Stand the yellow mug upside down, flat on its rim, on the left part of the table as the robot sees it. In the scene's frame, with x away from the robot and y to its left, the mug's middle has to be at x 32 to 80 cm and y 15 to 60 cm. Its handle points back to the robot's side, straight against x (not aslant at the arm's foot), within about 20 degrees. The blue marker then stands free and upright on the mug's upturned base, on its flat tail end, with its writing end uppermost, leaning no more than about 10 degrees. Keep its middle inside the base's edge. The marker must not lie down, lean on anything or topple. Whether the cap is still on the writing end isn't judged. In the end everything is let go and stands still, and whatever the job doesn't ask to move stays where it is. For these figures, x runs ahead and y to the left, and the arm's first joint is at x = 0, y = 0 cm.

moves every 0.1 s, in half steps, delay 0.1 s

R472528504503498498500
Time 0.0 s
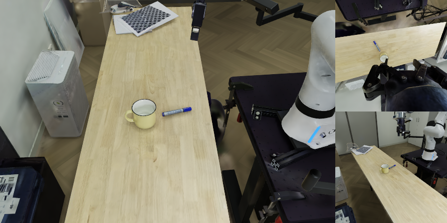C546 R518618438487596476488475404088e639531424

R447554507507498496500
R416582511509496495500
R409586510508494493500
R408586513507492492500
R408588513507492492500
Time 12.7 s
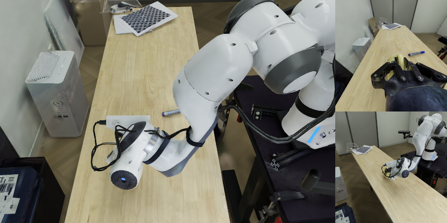C546 R471697428500539592600500500030e550582376

R497502502500498500471
R498506501500498500473
R498504501500500500484
R498504501500500500484
R498504501500500500484
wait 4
R493480479495508498490
R485456458488516500490
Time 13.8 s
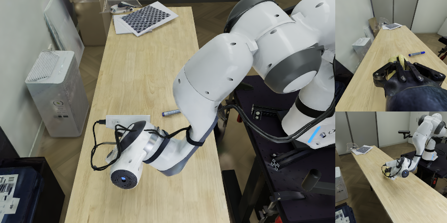C546 R470697427500539592600500500016e550582377

R475452415478530501490
R471466392470536501490
R471494383465540504490
R471498392467540507490
R474496402468538509490
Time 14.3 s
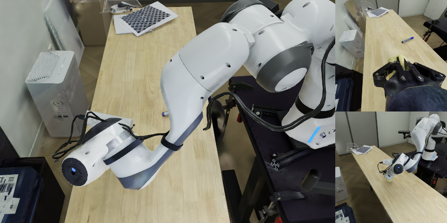C546 R464691404522561576596501471016e547585380

R476492405469538511490
R482492411469536515490
R486492418469536518490
R494492425470536519490
R500496427471536521490
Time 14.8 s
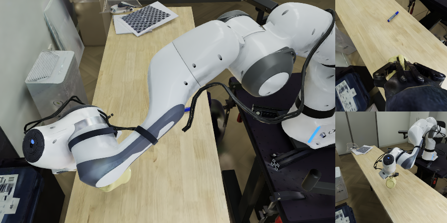C546 R458690380533583545580501440016e543591385

R508502433473536525490
R514506435474536526490
R522512442476534527490
R524516445477532529490
R530520451481530531490
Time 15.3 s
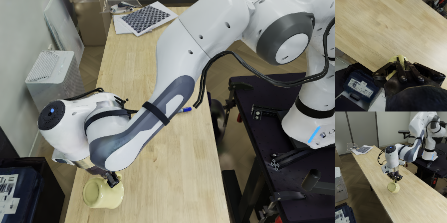C546 R460693363520597514556500417016e548574388

R530518455483530530490
R533518465486528528490
R531520469487526530490
R535524480490526531490
R536524487491524533490
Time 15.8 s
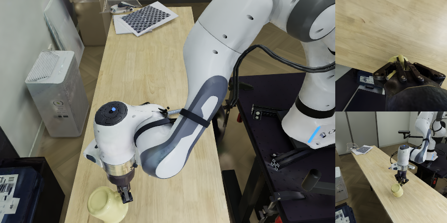C546 R468699353495600498531500405016e557562386

R536524494493522532490
R534522495493520532490
R535526496495516532490
R530532497496512534490
R525536500497506527490
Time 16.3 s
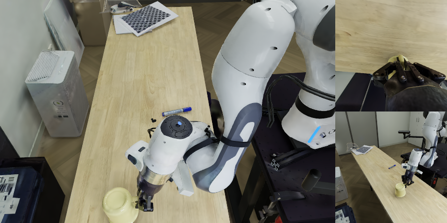C546 R477707351466594495514500401016e563561377

R519534501497502520490
R502512503499502510490
R497498499
R497490495
R496492498
